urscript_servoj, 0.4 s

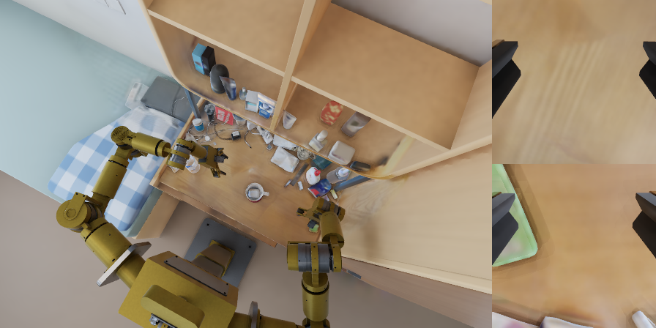R joints -139 -108 87 -98 31 -38 2, 418 -318 72, -5 9 -99, 3 100 9, 66. L joints 9 65 -13 -95 -77 81 -14, 459 147 132, 12 -31 -94, -94 -35 0, 69. Camera 255 -60 1500, 19 9 -98, 45 -89 1
servoj([-2.4184, -1.8771, 1.5220, -1.7053, 0.5451, -0.6605, 0.0394]) # right
rq_move(69) # right
servoj([0.1631, 1.1258, -0.2206, -1.6512, -1.3462, 1.4206, -0.2362]) # left
rq_move(63) # left

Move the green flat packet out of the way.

servoj([-2.5046, -1.8901, 1.5274, -1.5080, 0.1755, -0.9872, 0.0918]) # right
rq_move(59) # left
